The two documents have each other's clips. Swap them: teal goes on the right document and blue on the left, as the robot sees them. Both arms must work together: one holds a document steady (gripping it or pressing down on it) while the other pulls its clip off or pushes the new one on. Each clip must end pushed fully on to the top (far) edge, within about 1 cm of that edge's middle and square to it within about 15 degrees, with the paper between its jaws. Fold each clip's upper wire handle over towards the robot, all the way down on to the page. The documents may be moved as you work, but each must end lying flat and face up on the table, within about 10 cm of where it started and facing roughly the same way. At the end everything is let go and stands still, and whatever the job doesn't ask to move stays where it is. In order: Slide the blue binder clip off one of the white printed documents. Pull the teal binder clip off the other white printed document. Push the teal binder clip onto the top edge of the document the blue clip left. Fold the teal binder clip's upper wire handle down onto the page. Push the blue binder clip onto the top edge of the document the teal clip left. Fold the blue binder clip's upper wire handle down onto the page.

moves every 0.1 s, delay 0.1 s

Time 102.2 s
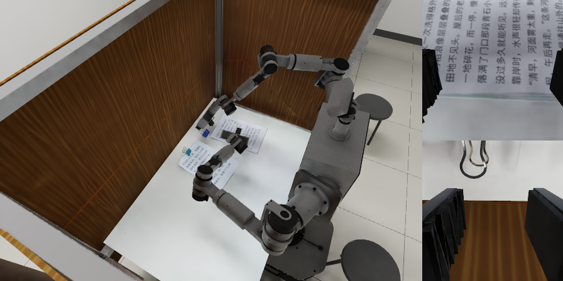C553 R482783482459589520455499411040e562664464 L534785461521576562593505463072e492701353

L456510488506503505500e482490483
L454512481506505504500e480489479
L453513473505506503500e479488477
L454515464503506502500e480487475
L458516456501506500500e481487473
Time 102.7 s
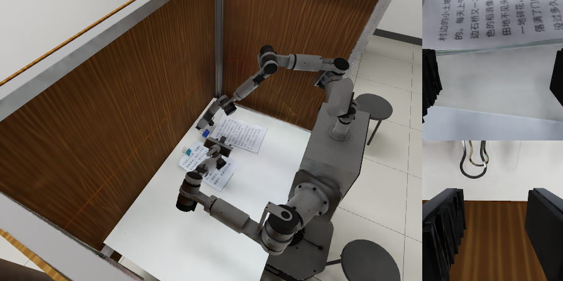C553 R482783482459589520455499411040e562664464 L512791450523570568588514455072e482696342

L462515449500505499500e481488471
L468515444499506498500e483489471
L475512443498505495500e486490472
L480510444498504494500e488491474
L485507449498502494500e490492477
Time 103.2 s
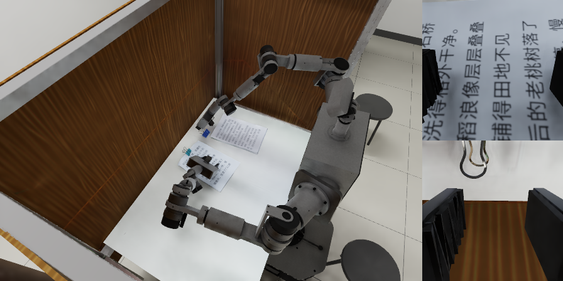C553 R482783482459589520455499411040e562664464 L498797422535568564584506447072e474691328

L489505456498502495500e492493480
L493502467498502496500e495496485
L496501481e497497491
L499501493e499499497
hold
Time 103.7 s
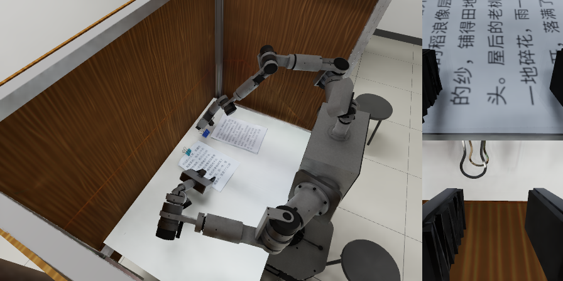C553 R482783482459589520455499411040e562664464 L495799407541568561583500444072e472688321

hold
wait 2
L500504500
L500508500
L500510501
L501511501
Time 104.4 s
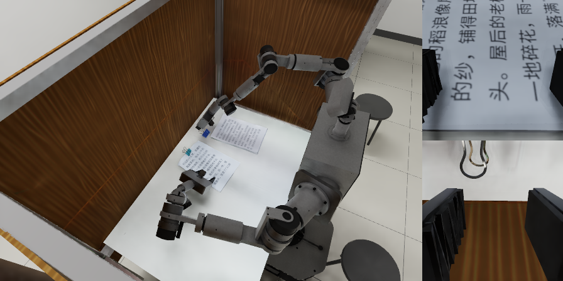C553 R482783482459589520455499411040e562664464 L495801407541568562583501444072e472689322

L501507501
L501502501
hold
hold
L506501498
L512501497
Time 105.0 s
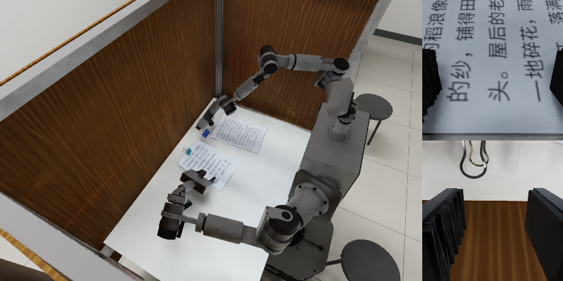C553 R482783482459589520455499411040e562664464 L495801409540567563584501445072e472691322

L512500498
L514500497
L514501497
L513501497
L512501498
